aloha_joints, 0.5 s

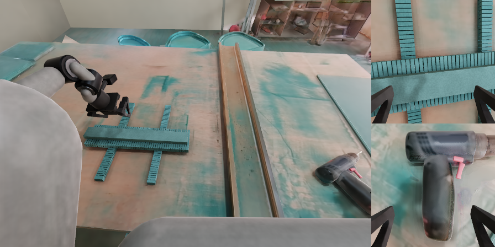R joints -46 105 -85 -95 58 -9 -29, 293 -492 106, 47 23 -85, 44 -90 0, 86. L joints -35 54 -27 -89 78 66 6, 550 307 129, 32 -21 -92, -13 -97 18, 90. Torso joints 678. Base. Camera 66 58 585, 70 0 -72, 1 -100 1
[-0.619, 0.945, -0.463, -1.559, 1.370, 1.152, 0.100, 1.00, -0.810, 1.825, -1.487, -1.661, 1.012, -0.160, -0.510, 0.96, 0.678, 0.000, 0.000, 0.000]

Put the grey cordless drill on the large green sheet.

[-0.619, 0.945, -0.463, -1.559, 1.370, 1.152, 0.100, 1.00, -0.810, 1.825, -1.487, -1.661, 1.011, -0.160, -0.510, 0.97, 0.678, 0.005, -0.018, 0.001]
